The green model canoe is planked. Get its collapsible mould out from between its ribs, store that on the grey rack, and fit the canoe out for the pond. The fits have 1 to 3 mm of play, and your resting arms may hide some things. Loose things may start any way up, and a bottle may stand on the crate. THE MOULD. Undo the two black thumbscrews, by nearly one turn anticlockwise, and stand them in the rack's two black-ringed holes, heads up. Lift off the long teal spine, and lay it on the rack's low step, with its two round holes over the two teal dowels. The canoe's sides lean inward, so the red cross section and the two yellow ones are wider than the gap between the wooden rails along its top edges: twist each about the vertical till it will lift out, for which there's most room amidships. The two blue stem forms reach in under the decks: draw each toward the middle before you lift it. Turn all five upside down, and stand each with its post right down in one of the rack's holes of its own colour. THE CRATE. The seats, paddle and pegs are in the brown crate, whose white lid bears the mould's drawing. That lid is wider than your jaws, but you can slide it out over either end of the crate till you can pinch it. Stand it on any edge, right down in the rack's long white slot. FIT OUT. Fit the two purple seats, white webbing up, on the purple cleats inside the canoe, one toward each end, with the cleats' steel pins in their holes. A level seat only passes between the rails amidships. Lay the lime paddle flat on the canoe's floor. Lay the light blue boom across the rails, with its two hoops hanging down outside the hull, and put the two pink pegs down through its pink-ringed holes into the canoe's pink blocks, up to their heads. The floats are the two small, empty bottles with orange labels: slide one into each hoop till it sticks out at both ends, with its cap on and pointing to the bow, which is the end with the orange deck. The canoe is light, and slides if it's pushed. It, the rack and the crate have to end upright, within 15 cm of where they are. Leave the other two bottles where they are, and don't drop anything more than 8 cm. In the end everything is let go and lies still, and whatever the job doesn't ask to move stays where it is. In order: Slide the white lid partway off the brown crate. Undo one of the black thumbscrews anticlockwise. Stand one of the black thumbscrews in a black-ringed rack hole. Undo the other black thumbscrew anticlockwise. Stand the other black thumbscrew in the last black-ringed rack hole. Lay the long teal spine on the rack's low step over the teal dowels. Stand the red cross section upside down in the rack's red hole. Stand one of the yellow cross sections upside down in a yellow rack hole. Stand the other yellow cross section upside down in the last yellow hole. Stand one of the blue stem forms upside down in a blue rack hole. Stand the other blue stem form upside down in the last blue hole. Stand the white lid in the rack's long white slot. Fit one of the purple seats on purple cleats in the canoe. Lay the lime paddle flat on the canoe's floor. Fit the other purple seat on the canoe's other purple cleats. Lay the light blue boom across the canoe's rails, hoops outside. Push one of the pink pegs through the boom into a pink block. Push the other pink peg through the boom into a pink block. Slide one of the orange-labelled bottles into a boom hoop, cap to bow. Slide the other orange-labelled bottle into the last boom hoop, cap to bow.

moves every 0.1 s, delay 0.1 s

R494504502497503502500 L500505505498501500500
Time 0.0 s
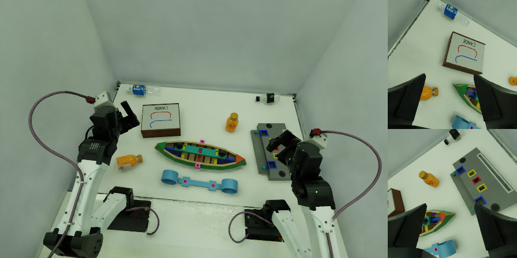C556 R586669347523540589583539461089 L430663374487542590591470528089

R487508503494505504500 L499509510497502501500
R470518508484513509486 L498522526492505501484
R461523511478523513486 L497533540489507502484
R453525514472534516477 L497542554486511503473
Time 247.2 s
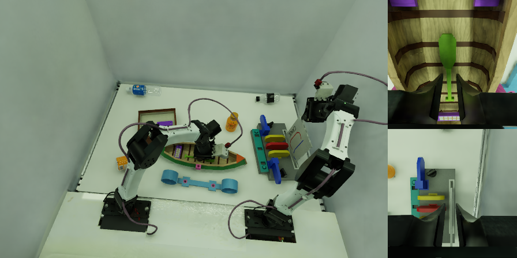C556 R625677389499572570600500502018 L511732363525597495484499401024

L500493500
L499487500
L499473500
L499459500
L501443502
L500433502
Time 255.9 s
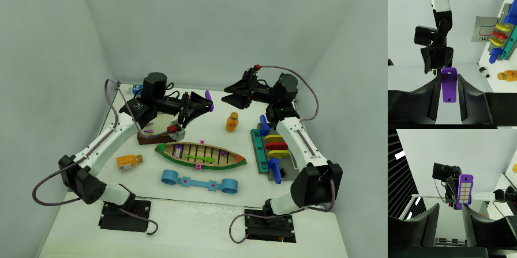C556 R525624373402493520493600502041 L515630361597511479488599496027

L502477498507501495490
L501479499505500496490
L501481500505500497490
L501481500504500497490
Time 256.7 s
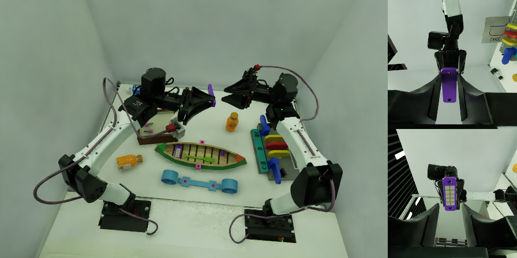C556 R525624373402493520493600502041 L515624360597508478493600503027

hold
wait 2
R495499499
R490499498
R484498496501500500500
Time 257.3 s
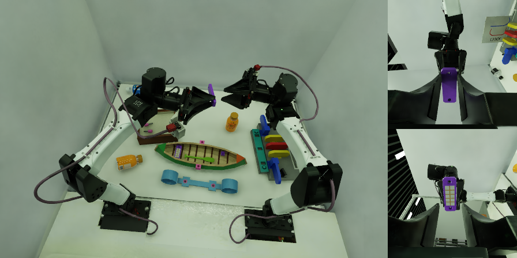C556 R523624372402493520493600502041 L516624360597508478493600503027

R482499496
R483499498
R485500499502502500500
R488500500502502499500
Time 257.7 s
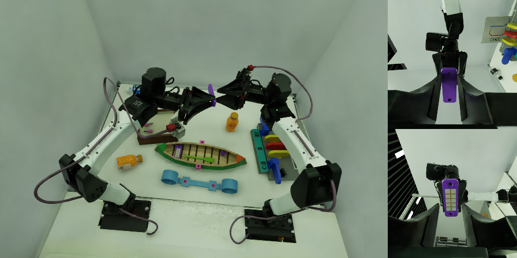C556 R517623371402492519492600501041 L516624360597508478493600502027

R490501501502502499500
R494501501
R497502502
R499503502
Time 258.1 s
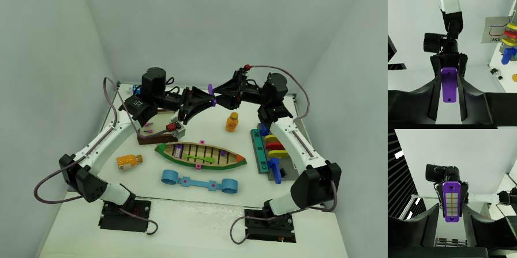C556 R515623370402492520493600502041 L516624360597508478493600502027

R500503501
R500502501
R500502500
R500502500
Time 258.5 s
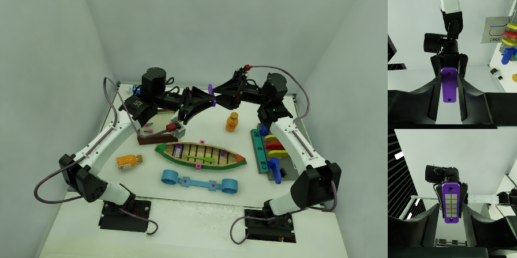C556 R515623371402493520493600502041 L516624360597508478493600502027

hold
hold
hold
hold
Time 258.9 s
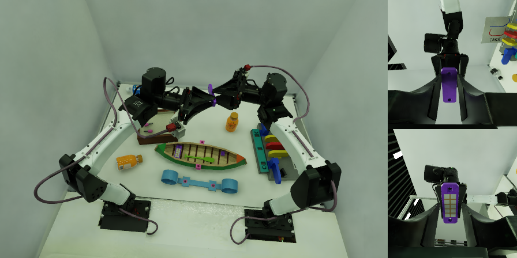C556 R515624371402493521494600503041 L516624360597508478493600502027

R500500500500500500460
R500500500500500500460
R500500500500500500472
R500500500500500500473
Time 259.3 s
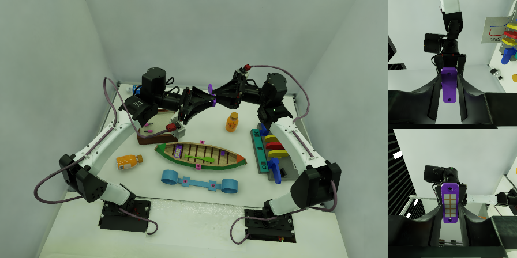C556 R515624371402493521494600503028 L516624360597508478492600502027

R500500500500500500473
hold
hold
L500500500500500500523
L500500500500500500523
L500500500500499500522
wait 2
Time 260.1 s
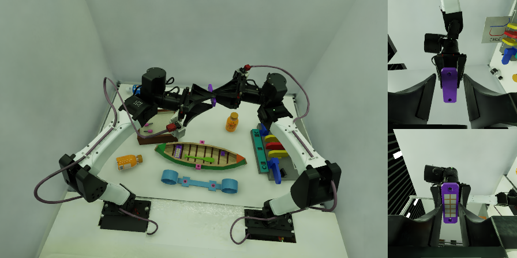C556 R515624371402493521494600503028 L516624360597508478493600502049

hold
hold
L493501499
L486500497
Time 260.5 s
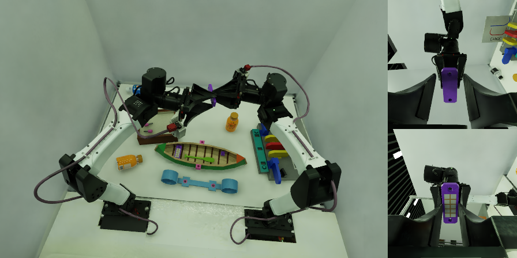C556 R515624371402493521494600503028 L516624360597508479493600502049

R500507499502499496490 L475500495
R499515499504498493490 L466501493
R498536497509495482490 L468506494
R497555495513491472490 L476511493497503502500
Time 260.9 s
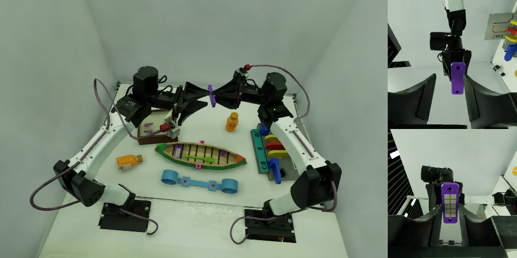C556 R515625371402496521497600506028 L509620359598506481495600505049

R497577493517488461490 L488516495496504503500
R497596490518486454490 L494518498495504503500
R499612487518485449490 L497517500496503503500
R502620485520484445490 L498514501496502502500
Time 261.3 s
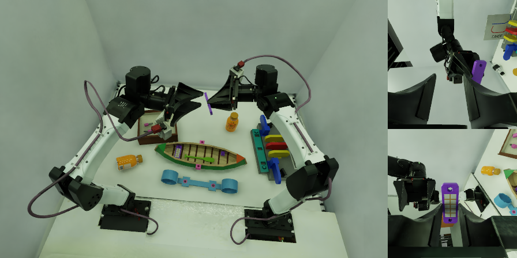C556 R512642372405527516531591527028 L505620357598507479494600504049

R506619484521484443490 L498513502497501502500
R510613485522484443490 L498512503497501502500
R512603490524485445490 L498512503497501502500
R514600495525486446490 L499510502497501501500
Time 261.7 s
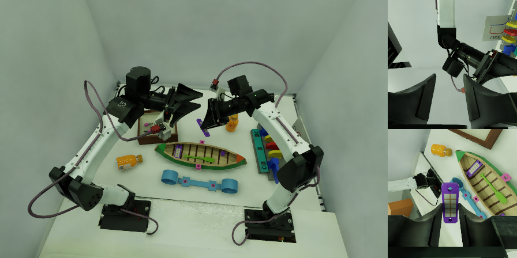C556 R509672366429569513564557552028 L505621358597507479493600504049

R515604499523488448490 L500508502
R515604502522490449490 L501504501
R514584509517494464490
R511562513513498478490 L500497500
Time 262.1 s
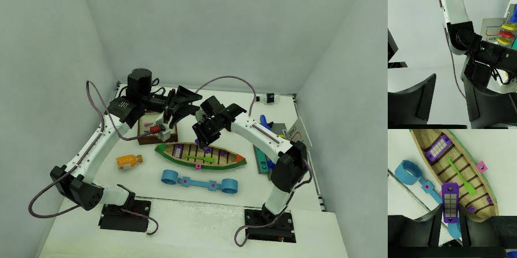C556 R510701361467592519571511570028 L505624358597508478492600501049

R510544515509501490490 L500497500
R507537515506502497490 L500497500
R503534509503502499490 L500497500
R502533506 L500498500
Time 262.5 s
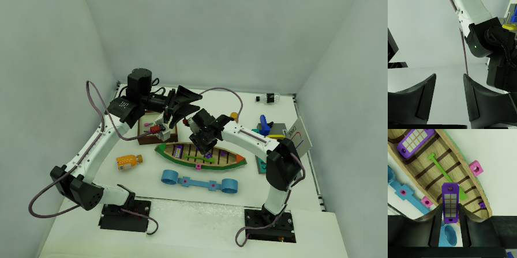C556 R512711363474593525570500571028 L505623358597508478492600502049

R503531505
R503530503
R506529502499505500490
R508528501499509500490
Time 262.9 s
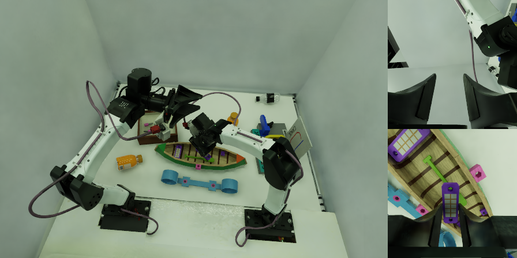C556 R512716364474593526570500571028 L505623358597507478493600502049

R513523501498523500490
R518518501498535500490
R521513501498545501490
R523510500498551501490
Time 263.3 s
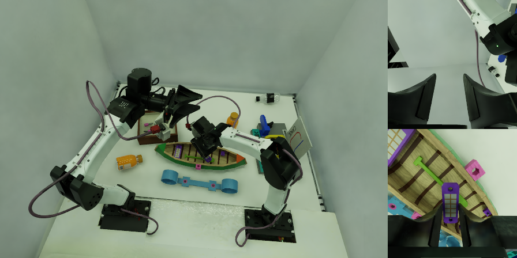C556 R514721364481593531583499555028 L505623358597507478493600501049

R525508499498553501490
R526505498499555501490
R529505496498550501490
R531505494498546500490
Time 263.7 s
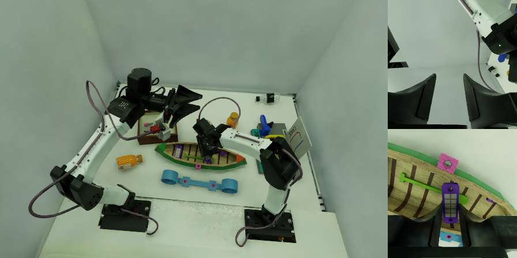C556 R517722365492593536598500520028 L505623358597507478493600501049

R533505493498533499490
R535504493498522499490
R533502493499514499490
R529500495499510499490
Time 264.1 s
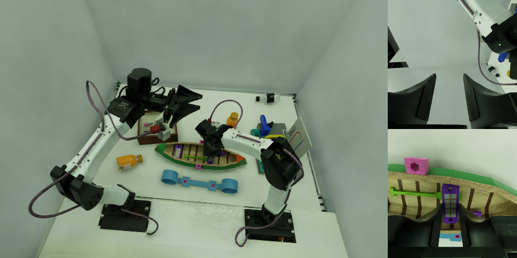C556 R524723364502593535600500492028 L505623358597507478493600501049

R521500496500507499490
R516501496500506499490
R514503495499505498490
R513502496499505499490
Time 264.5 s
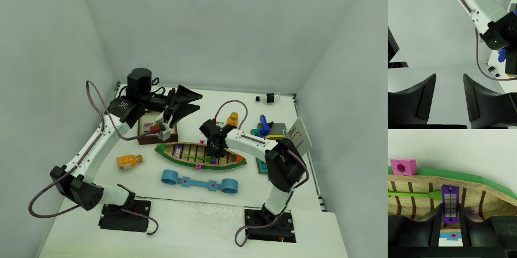C556 R526723363503593536600501490028 L505623358597507478493600501049

R512501497500505499490
R512501497500505499490
R511501497500505499490
R507500499500504499490
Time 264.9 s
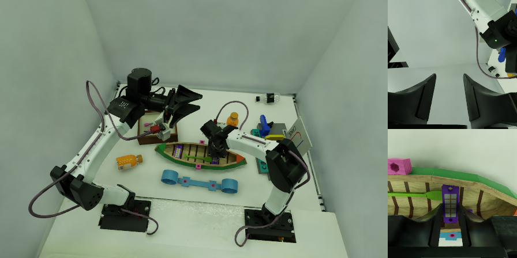C556 R528723363504593536599500488028 L505623358597507478493600501049

R504501499
R502501498
R502501498
R501501498
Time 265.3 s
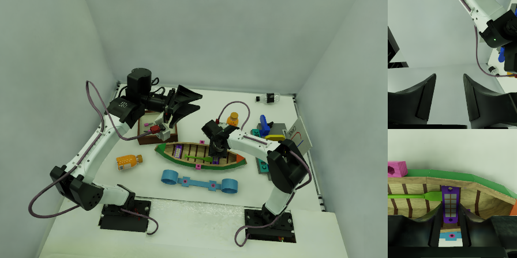C556 R529723363506593536599500485028 L505623358597507478493600502049

R501501499
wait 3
R501501499
R503501499
R505501498
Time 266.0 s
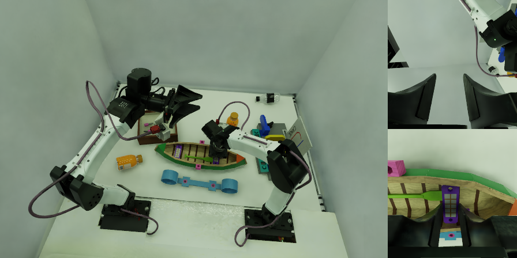C556 R530723362506593535599499485028 L505623358597507478493600502049

R507499499
R508497500
R508496501
R509497501
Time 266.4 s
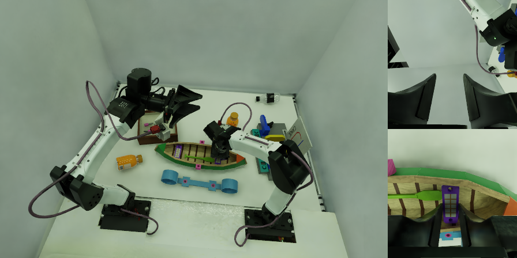C556 R533723361508594534599498483028 L505623358597507478493600502049

R508498500501497501490
R507499501501497502490
R505499502501497502490
R503500502501496502490
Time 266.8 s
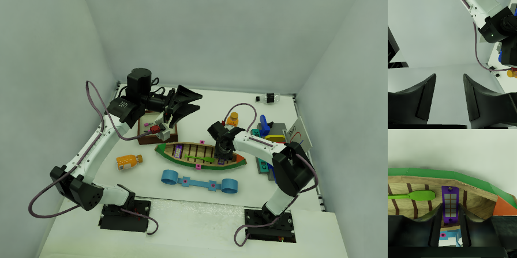C556 R537723361509594534598498482028 L505623358597507478493600502049

R501501502501496502490
R498502501501496502490
R497502501500496502490
R496502501500497502490
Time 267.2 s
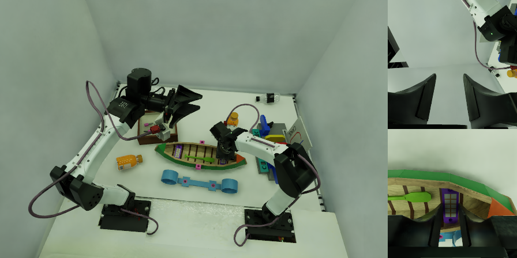C556 R538724361508593535598498483028 L505623358597507478493600502049

R496502501500497502490
R495502501500497502490
R495501502500497502490
R495501501500497502490
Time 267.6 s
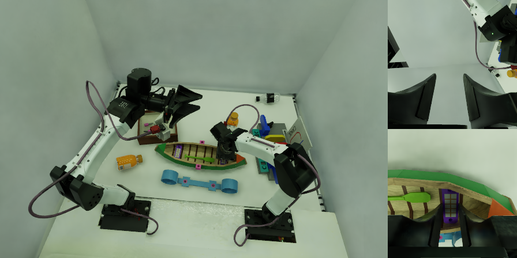C556 R538724361508593535599497483028 L505623358597507478493600502049

R495501501500497502490
R495501502500497502490
R495500502500497502490
R496500501500498502490
R497500501
R498500501
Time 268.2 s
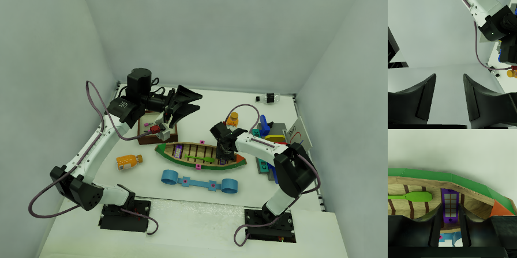C556 R538724361506593535599499485028 L505623358597507478493600502049

hold
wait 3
R501502500
R501503501
R501503501
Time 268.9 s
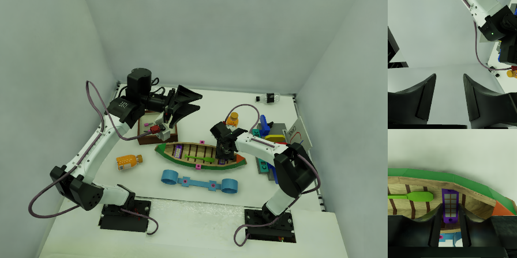C556 R537724361505593535599500486028 L505623358597507478493600501049

R501504500
R501504499
R501505499
R501506499
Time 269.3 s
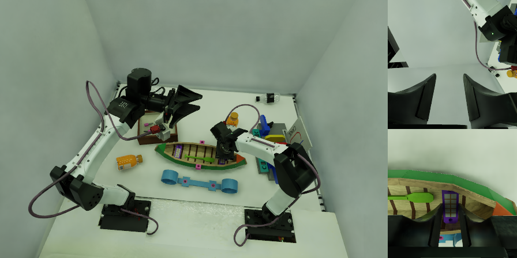C556 R537725361505593536599500485028 L505623358597507478493600501049

R501508499
R501507499
R501506499
R500505500
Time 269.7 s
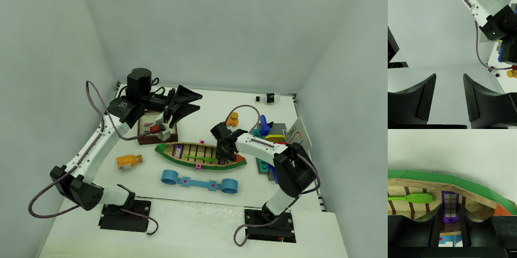C556 R537725361505593536599500485028 L505623358597507478493600501049

R500505499
R501505499
R501505499
R501504499
R500504499
R500503499
R500502500
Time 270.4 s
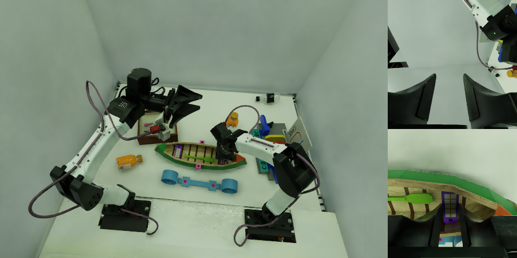C556 R537726361505593535599500485028 L505623358597507478493600501049

hold
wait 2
R500501500500500500514 L501506498498498502500
R500500500500500500510 L501513496495496505500
R500500500500500500509 L503533491487490511500
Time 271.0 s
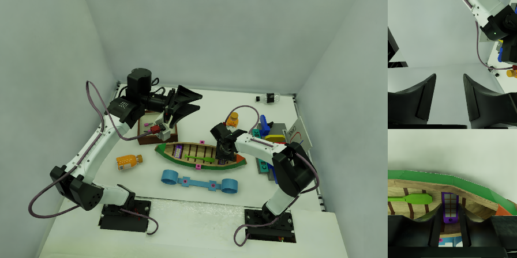C556 R537726361505593535599500485033 L505624358597508479492600501049

L504548485481485516500
L506566479474479522500
L505574480469475526500
R500491500 L504580484467471528500
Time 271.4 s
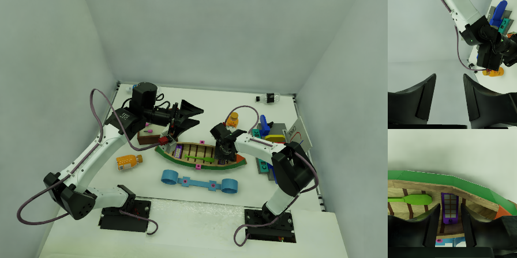C556 R537727361506594535599499485037 L507641350596524489474595480049

R500484500 L503584489465468529500
R500471499 L501587491465465530500
R500457500 L500585490465464530500
R504438513505495502500 L500583489466464529500
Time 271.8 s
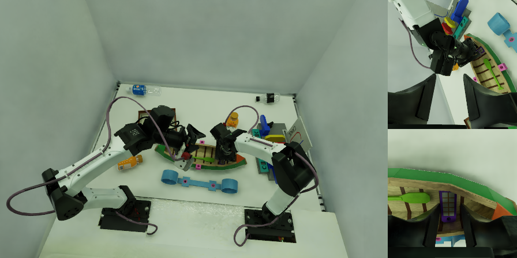C556 R538725360507594533599498485037 L508666342586552499456571445049

R510426523508491502500 L501584488466464529500
R522422536511484502500 L501584486466464529500
R529424543512479501500 L501581483467464528500
R531429544512474500500 L502579480468465528500
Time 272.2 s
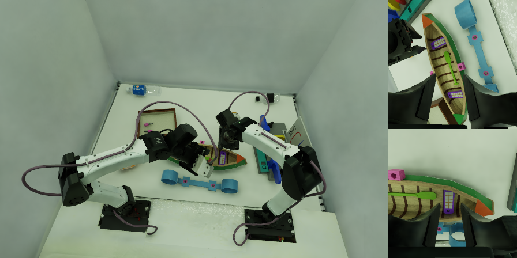C556 R543705372501590543600502493037 L509693337563578501459534415049

R528432543513472499500 L503578477468466527500
R521439536512473499500 L503566481475473519500
R515448531511475499500 L505552487484480511500
R508464520507479499500 L506531493492488503500
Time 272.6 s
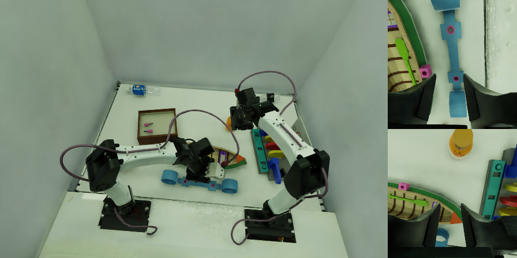C556 R553687386492584554599501513037 L506717331538592492479500402049

R504477514504484499500 L511517497497493498500
R499488506501489500500 L514508499499496496500
R497491502500492500500 L513503499500498495500
R496491501501495501500 L512501499500499496500
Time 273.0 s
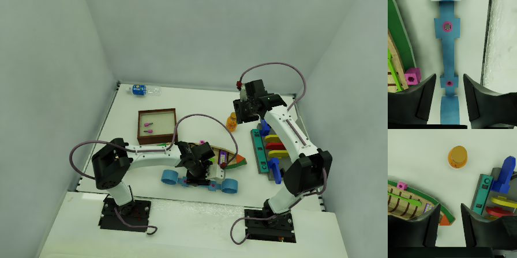C556 R554683389488583554597499524037 L506721331538592492484498401049

R496490502502497502500 L510501498500499497500
R497490503502498502500 L509500498
R497490503502498502500 L509500498
R497490503502499502500 L508500498
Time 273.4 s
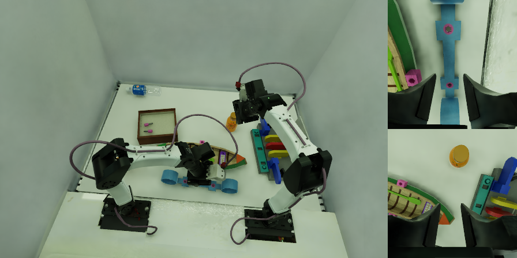C556 R554682388486583554596499526037 L508721331540591492485498401049

R498494502 L505501499
R499498501 L503500500
hold
hold
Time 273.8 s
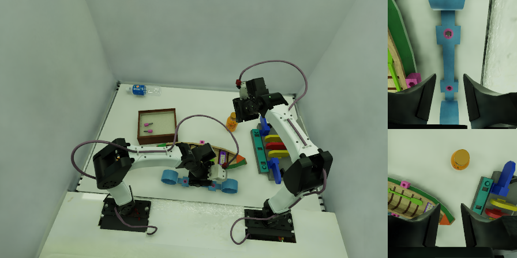C556 R553681389485582555596500527037 L509722330541591492485498401049

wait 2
L501506500
L502512501499501499500
L502518501
L501523500
L501521500
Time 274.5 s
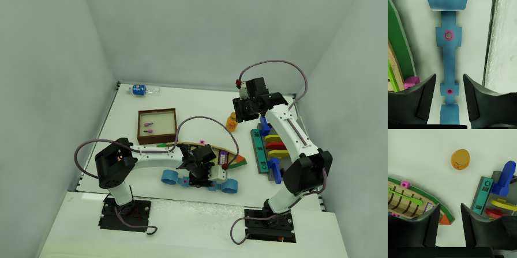C556 R553681389485582554596500527037 L509726330540591492485498401049

L503519501
L503515501500501497500
L503513501500501497500
L502508501
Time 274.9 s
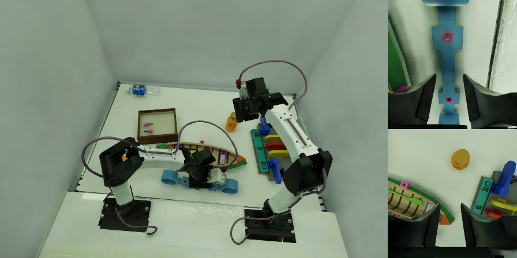C556 R553681389485582554596500527037 L509731330540591492485498401049

L502504501
L502501501
hold
hold
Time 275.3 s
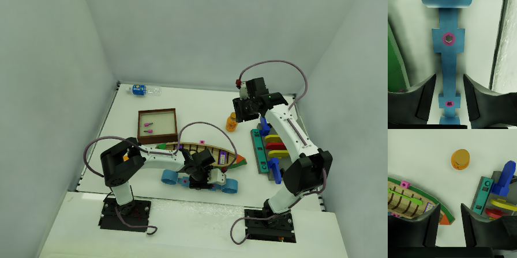C556 R553681389485582554596500527037 L510732331542591493485499401049

L499502499
L498501500
L499501500
hold
